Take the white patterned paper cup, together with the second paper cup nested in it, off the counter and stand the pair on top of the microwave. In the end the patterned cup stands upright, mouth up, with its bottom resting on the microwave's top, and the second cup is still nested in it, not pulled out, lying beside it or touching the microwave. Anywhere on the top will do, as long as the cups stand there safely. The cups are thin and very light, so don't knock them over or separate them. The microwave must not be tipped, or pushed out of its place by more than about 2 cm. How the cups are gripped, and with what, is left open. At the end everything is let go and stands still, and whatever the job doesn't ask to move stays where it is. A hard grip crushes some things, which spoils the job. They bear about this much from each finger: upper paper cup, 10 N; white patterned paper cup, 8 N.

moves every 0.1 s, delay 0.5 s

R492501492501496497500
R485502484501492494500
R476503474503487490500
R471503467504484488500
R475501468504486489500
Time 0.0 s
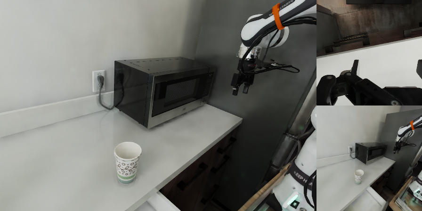C524 R607566452505599491419499442088e637454352

R476499466504487490500
R477498465504488490500
R476497463504487489500
R483496469504491491500
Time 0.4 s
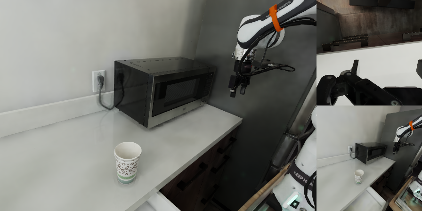C524 R602568448511599492424504435088e636454351

R483496469504491491500
R483497469504490490500
R479497465504488489500
R484497471504491491500
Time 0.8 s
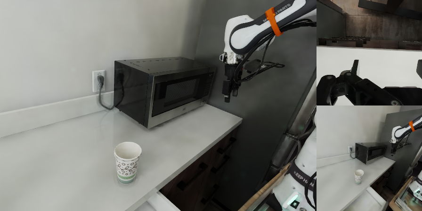C524 R592569439522598498436512424088e635454349

R483497471504491491500
R482497472504490490500
R478498469504488489500
R482498475504491490500
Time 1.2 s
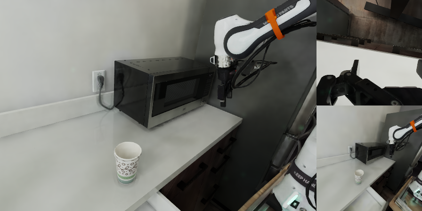C524 R584570430530595503447519418088e634454346

R480500475504491490500
R478500475504490489500
R473500472504488488500
R476498478503491490500
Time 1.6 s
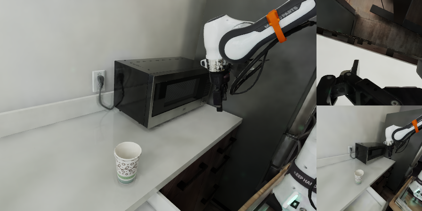C524 R576571421536593509458525412088e633454345

R474498478503491490500
R472498478503490489500
R468498474504489488500
R473498479504491490500
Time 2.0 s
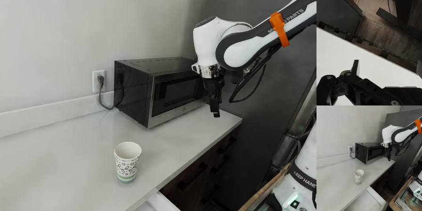C524 R569572412542589517472530409088e631454345

R471499478504491490500
R470499477504490489500
R467499473504489488500
R472499478504492490500
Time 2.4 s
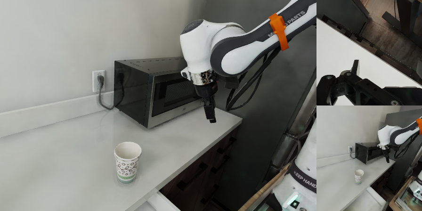C524 R562573403547585524485534407088e626454347

R470500477504491490500
R468500477504490490500
R464500473504489489500
R470500478504492491500
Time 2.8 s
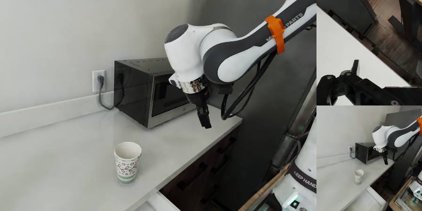C524 R554574395551580532500537407088e619454351

R468501476504491491500
R467501476504490490500
R463501472505489489500
R469501477504492491500
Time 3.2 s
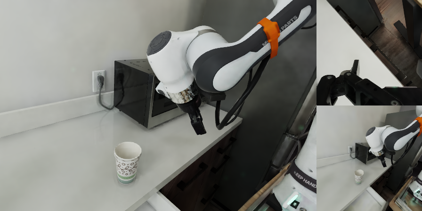C524 R546575387553575540514539409088e610456354

R467503475504492491500
R465503475504491490500
R461503472505489490500
R467503477504491491500
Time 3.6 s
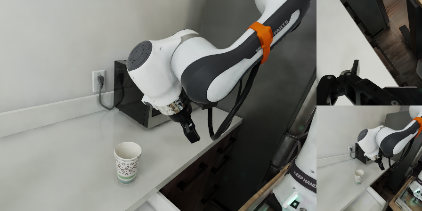C524 R538576379554569548528539412088e599460357

R466504475504491491500
R465504475504490490500
R461504472504488489500
R467503477503490491500
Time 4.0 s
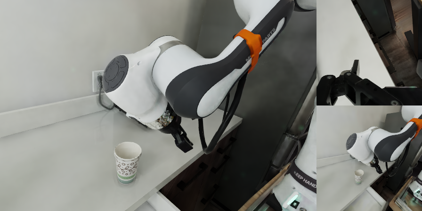C524 R530577371554564556541538417088e588465359

R466505476503490490500
R464505477504490489500
R459506475504488488500
R466506479503491490500
